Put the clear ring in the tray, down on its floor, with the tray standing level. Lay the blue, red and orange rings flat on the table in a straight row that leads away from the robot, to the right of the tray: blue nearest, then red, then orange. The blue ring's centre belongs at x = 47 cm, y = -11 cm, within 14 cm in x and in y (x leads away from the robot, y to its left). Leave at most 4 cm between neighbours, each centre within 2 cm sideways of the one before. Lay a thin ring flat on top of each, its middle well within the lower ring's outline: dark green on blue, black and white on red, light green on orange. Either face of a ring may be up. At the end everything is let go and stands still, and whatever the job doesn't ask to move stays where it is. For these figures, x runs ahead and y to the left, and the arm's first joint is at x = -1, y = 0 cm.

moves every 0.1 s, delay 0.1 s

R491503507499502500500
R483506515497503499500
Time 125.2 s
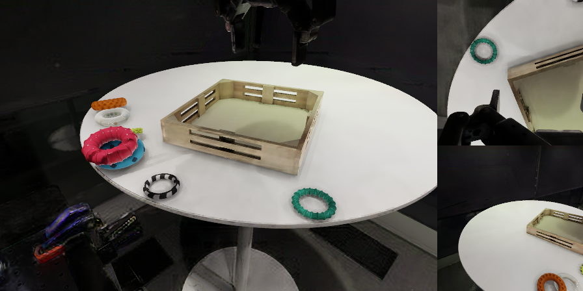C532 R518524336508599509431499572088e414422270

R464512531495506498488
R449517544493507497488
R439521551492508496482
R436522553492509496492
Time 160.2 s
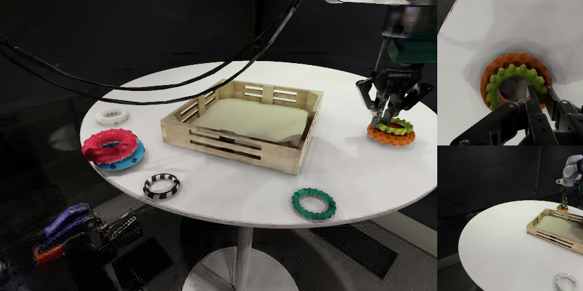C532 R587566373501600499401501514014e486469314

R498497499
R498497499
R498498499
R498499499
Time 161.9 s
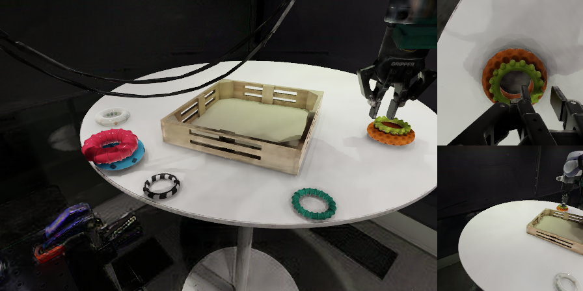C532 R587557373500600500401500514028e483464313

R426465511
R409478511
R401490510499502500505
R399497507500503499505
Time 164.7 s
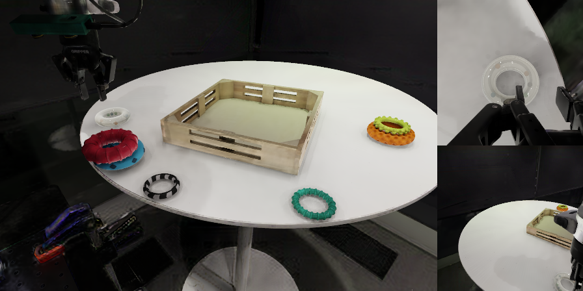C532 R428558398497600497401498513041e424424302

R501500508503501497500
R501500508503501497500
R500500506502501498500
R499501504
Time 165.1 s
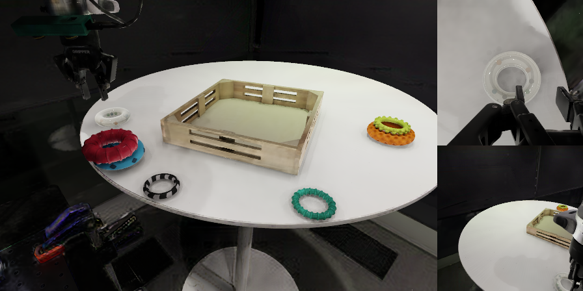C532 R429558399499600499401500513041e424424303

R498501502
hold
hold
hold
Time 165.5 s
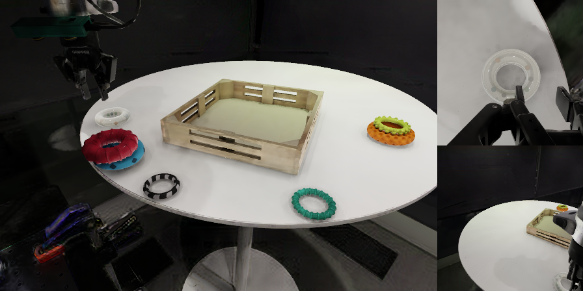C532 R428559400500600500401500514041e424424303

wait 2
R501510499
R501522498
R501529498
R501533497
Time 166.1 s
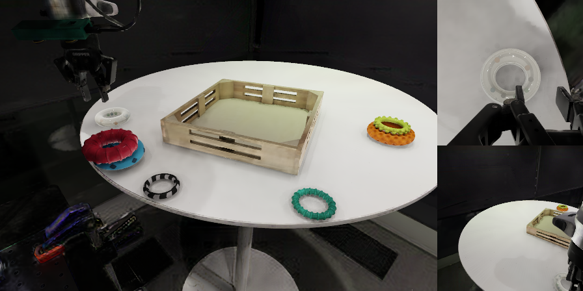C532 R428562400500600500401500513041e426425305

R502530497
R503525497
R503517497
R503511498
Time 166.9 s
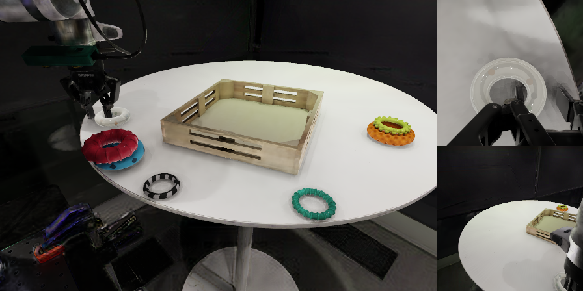C532 R428571400499600499401499513041e430428312

R504501498500501499460
R503501498500501499460
R502501498500501500463
R501501498500500500472
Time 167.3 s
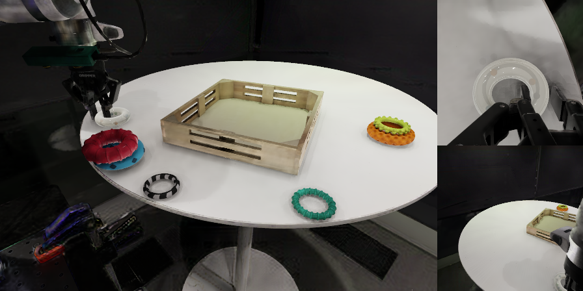C532 R429571400500600499401500514023e430428312

R500492498500500500478
R500483498500500500478
R504469498500500500478
R508456497
R526442492499507500490
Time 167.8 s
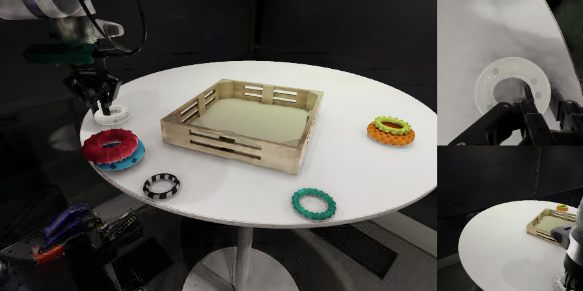C532 R430568401500600501401500516023e428427309

R543432489499515500490
R562438487498522500490
R574448485498525501490
R581466484498526502490
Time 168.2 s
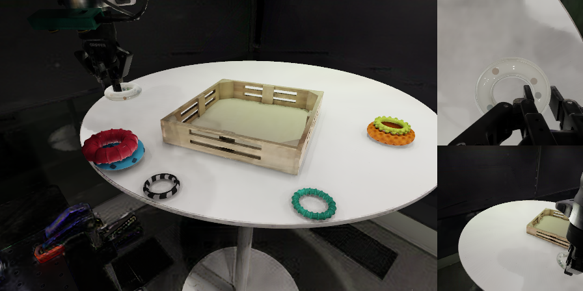C532 R443553400502600502405501531023e425423300

R582481485498528503490
R581492487498529503490
R580496490498529503490
R580499493498529503490
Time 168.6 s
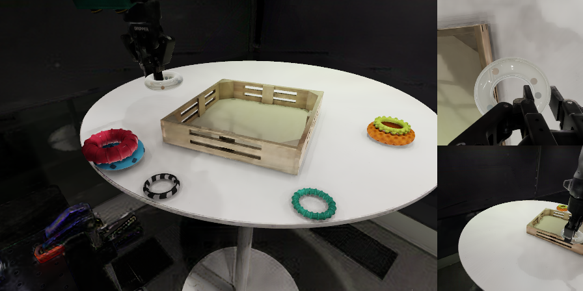C532 R472546394502600503420500560023e429423297

R583501494497529503490
R577517496497528503490
R570534497497528503490
R548541500497523504490
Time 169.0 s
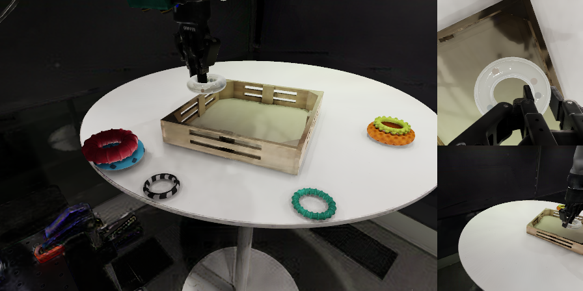C532 R497549390502600502442500581023e437426301

R531541505498517503490
R516527509499510502490
R508513509500505501490
R504502508
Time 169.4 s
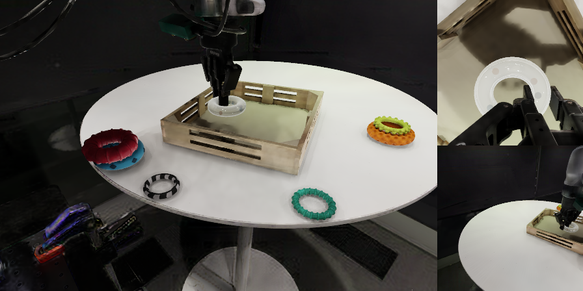C532 R504560390500600500454500589023e445430307

R503497506
R502496505
R502497504
R501498503
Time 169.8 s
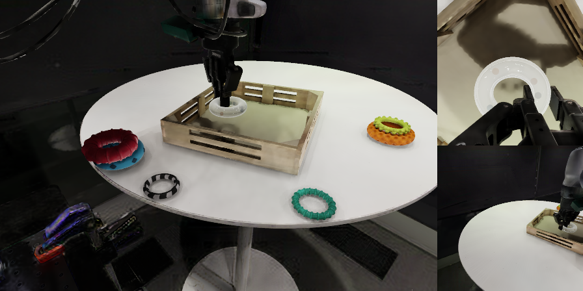C532 R504559391501600500455500589023e446430308

hold
hold
R499502499
R499501498
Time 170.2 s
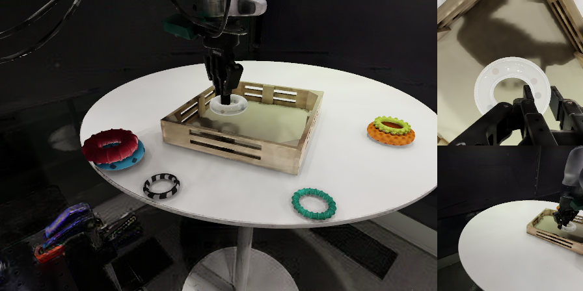C532 R504559392501600501455500589023e446431308

R500501498
hold
hold
hold
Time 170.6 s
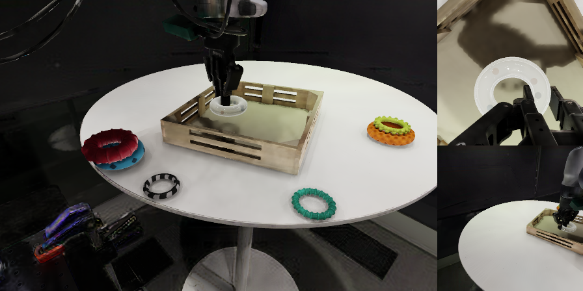C532 R504559392500600500455500589023e447431308

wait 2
R500512500
R501524500
R501531501
R502533502
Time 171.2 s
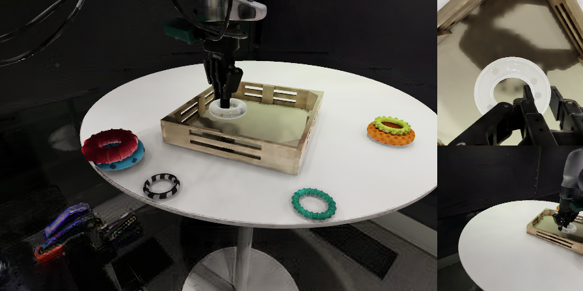C532 R504563391499600498454501589023e448432309

R503526504
R504518504
R505511504
R505507503
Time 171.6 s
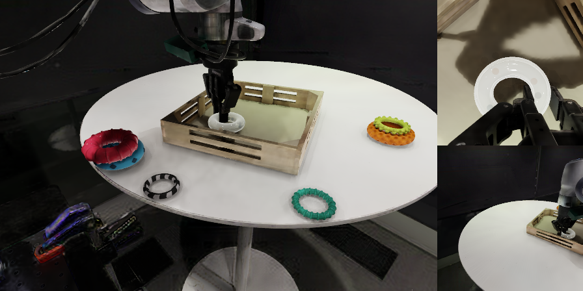C532 R503570391498600498454501589023e451434312

R505506503502501498514
R505506503502501498514
R505505503502501498514
R505505503502500498508
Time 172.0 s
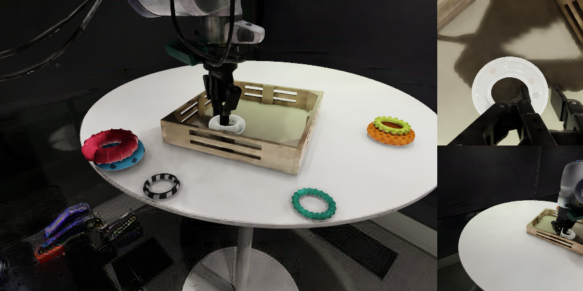C532 R503571391498600498455501589037e452435312

R505494502502500498500
R504483501502500498500
R503468500502500498500
R500455497
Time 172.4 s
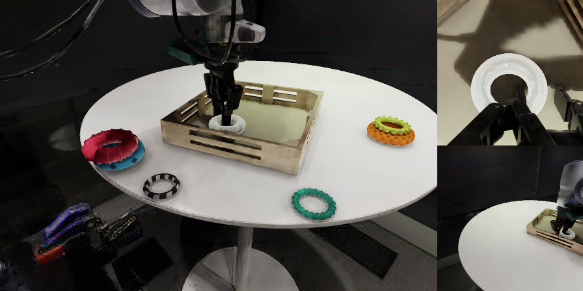C532 R505569392499600498455501589037e451434311

R482443486
R464436477
R442446465
R427460454
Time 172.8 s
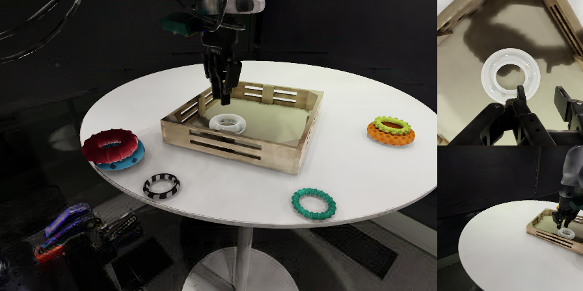C532 R500554391500600498455502589037e442429305

R418477446502500501506
R415488442502500500506
R415494441502500500506
R417495443503501499500
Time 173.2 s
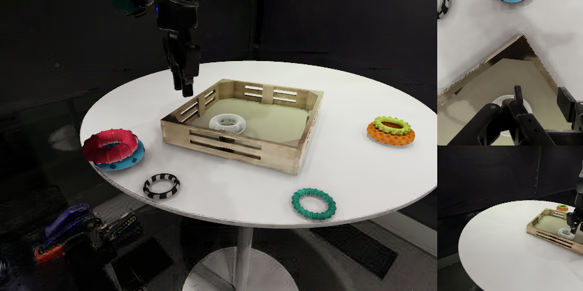C532 R478549378498600496454503589043e426422292

R419496445504501498500
R421497446504502498500
R438501455505502498500
R455505463505502498500
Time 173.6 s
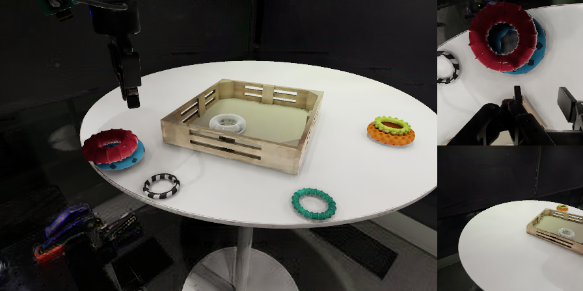C532 R455549365499600496453503588044e411421278

R475504475505502498500
R488503486505502499500
R495502494505502500500
R496501499505502500500
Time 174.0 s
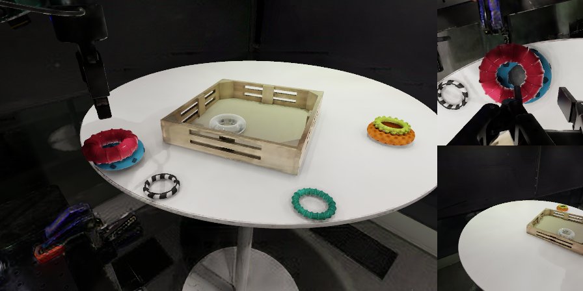C532 R450550359500600496453504588044e405423269

R497501501505502500500
R497501501505502500500
R497501500504501500500
R498500499
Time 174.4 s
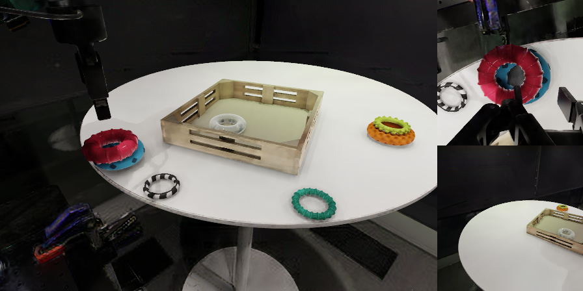C532 R449550359500600498455501589044e404423268

hold
hold
hold
hold
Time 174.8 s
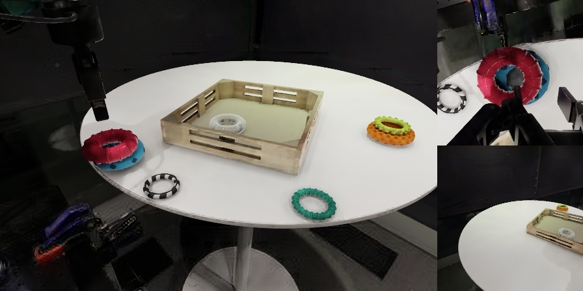C532 R449550359501600500455500589044e403424267

hold
hold
hold
hold
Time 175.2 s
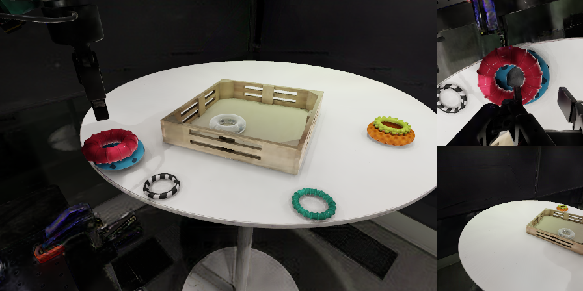C532 R449550359500600500455500589044e403423267

R500513500
R501524499
R500532498
R500535498
R500531500
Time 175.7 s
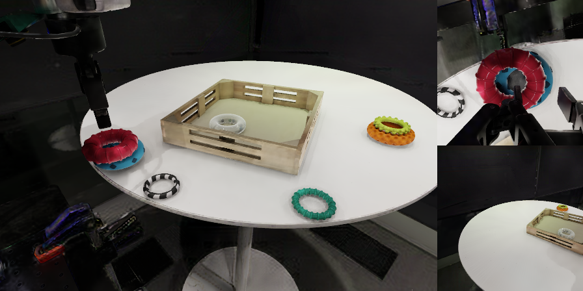C532 R449556358500600501455499589044e406423270

R500526501
R501519502
R502514501
R502509501
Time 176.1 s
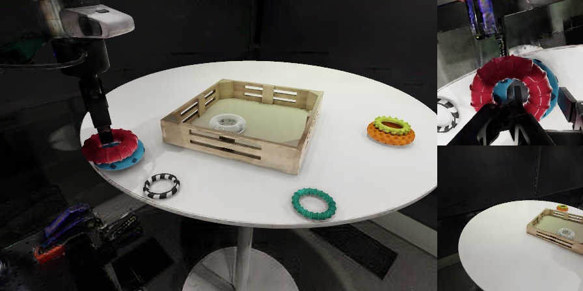C532 R448562358499600501455498589044e410421275

R503506501
R503504500
R503503500
R503503500498499499460
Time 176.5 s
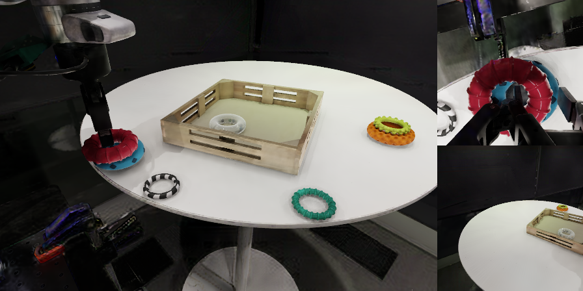C532 R448563358498600501455498589044e411421277

R503503500498499499460
R503503500499500499460
R503502501499500499468
R502493502499501499472
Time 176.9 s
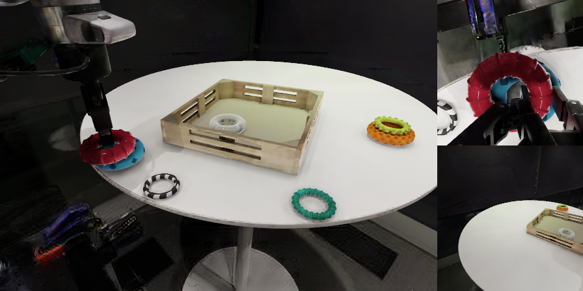C532 R449563358499600500454500589029e410421277

R501484501499501500472
R504470501500501500472
R507457500
R530452498500500500490
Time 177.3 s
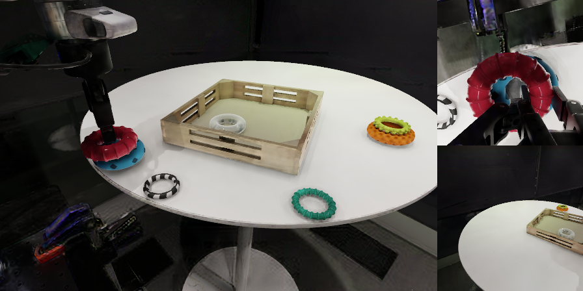C532 R450560359500600500454500589029e410421276

R552452497500497500490
R572465495499495501490
R581478495499494502490
R584489497498494503490
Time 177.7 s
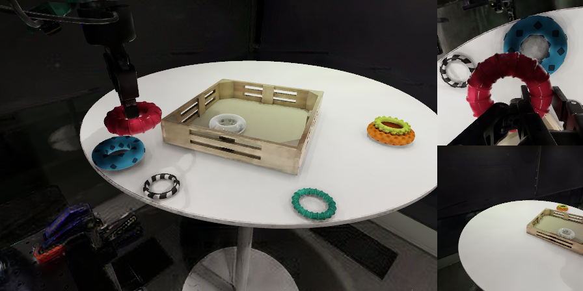C532 R469549359503600502452500588029e410422274

R584497500498494504490
R584501503497493504490
R585502505498493504490
R586502507498493503490
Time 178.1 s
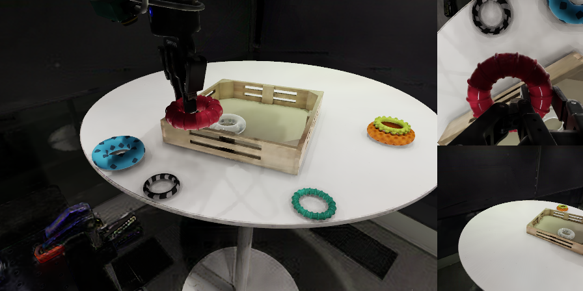C532 R494548358502600501448500585029e422421283

R587501507498492503490
R588500507498492503490
R588500506498492503490
R588499506498493503490
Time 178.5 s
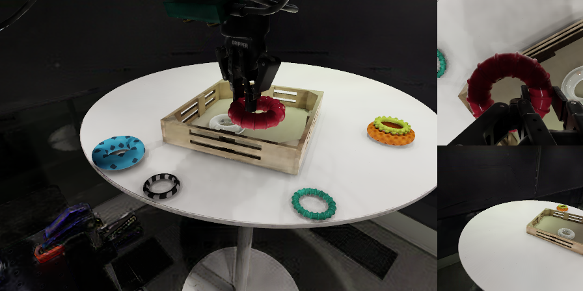C532 R520548359503600502443500582029e438424292

R588499506498493503490
R586506508498493503490
R585514509498492504490
R579529510499492504490
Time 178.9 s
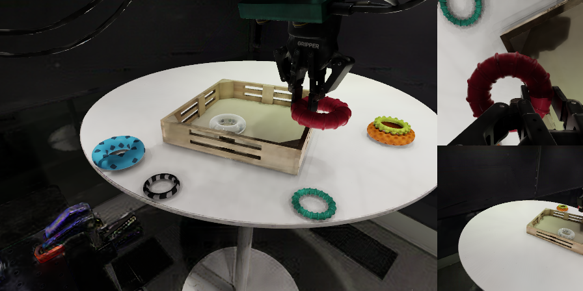C532 R546550358503600500439502579029e454432300

R575541511500493504490
R558539512500494504490
R544531512500495504490
R525515513501496503490
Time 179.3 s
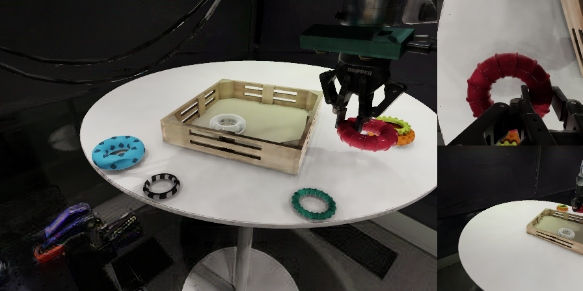C532 R566563358502600499435502576029e468443306

R512500513501497503490
R502491511501498503490
R498487509501498503490
R496488508501498503490
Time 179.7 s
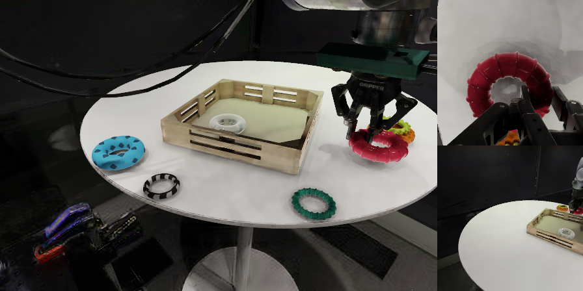C532 R570566359502600498434502575029e473448308

R495489508501498503490
R495491507
R496494504
R497497501
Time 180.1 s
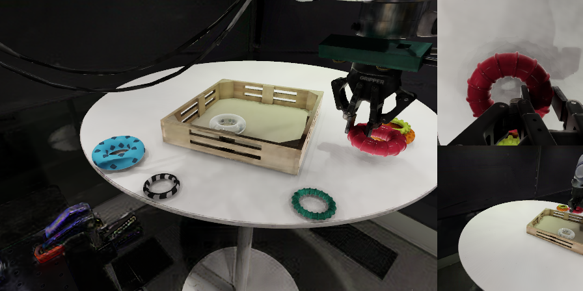C532 R569564361499600500433500574029e473448309

R498499498
R499499497
R499499497
R499499498
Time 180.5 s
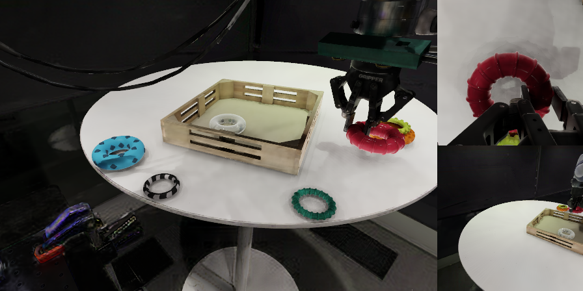C532 R569564361499600499433500574029e473448309

R498499499
R498499500
R498499500
R498499499
R498500499
R498500499
R498500499
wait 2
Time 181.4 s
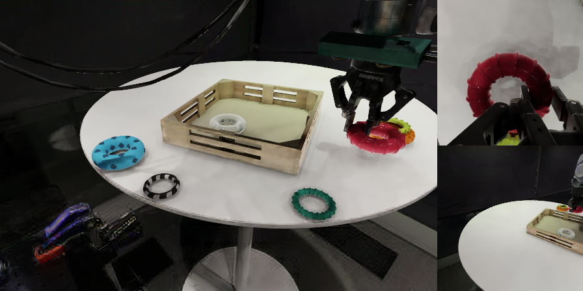C532 R569563361499600499433500574029e472448309

hold
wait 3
R501509501
R502517501
R502522502
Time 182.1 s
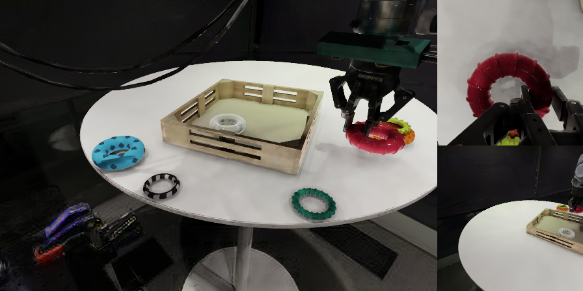C532 R568564360498600499433500574029e472448309

R505524503
R507522504
R508518505
R508515505
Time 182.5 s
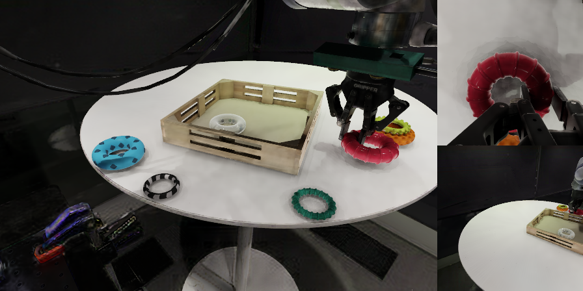C532 R567568360497600498433500574029e473449310

R509513505502501497490
R509512505502501497514
R508511505501501498514
R508510505501501498514
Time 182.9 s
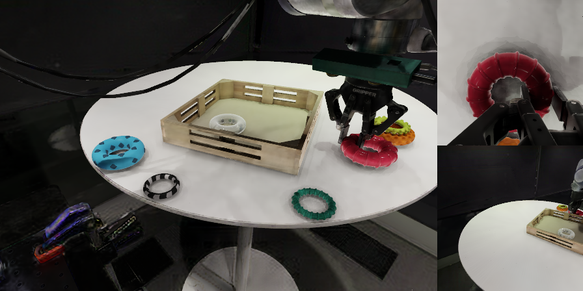C532 R567570360498600499433500574035e474449310

R508509505501501498508
R507499504
R507489504
R506475504
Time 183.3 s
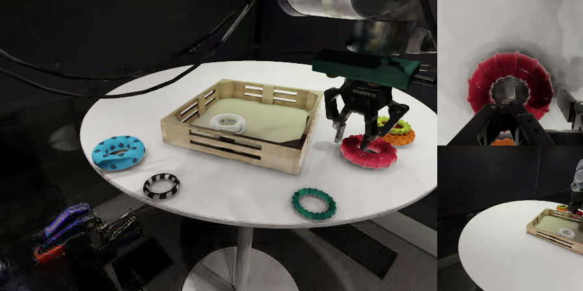C532 R567570360498600499433500574043e473448310

R505461504
R486449503
R469441502
R445452502
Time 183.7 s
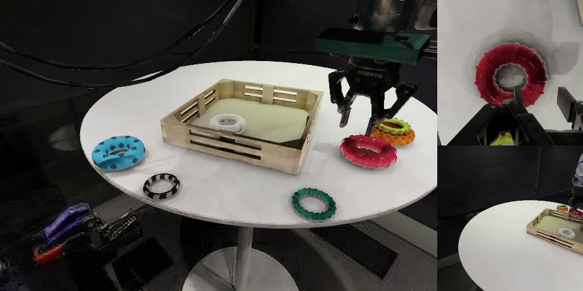C532 R566557361500600500432500574043e468443307

R427464501
R414481499
R410492497
R412498495
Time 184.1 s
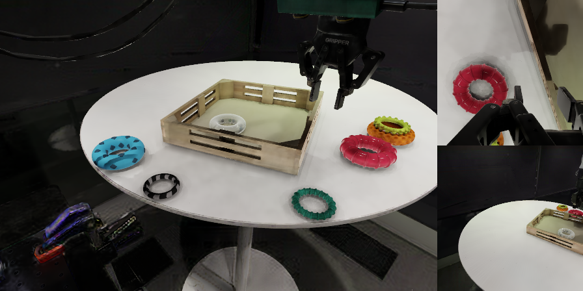C532 R545548363497600500432498573043e455433302

R415500495500502497500
R417499495500502496500
R419497496500501496500
R420496496500501495505
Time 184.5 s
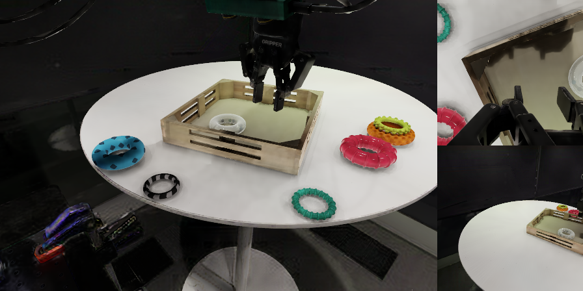C532 R518549363495600500432497573043e441425295

R421495497500502495505
R422495498500502495500
R422495498501502495500
R423494500501502495500
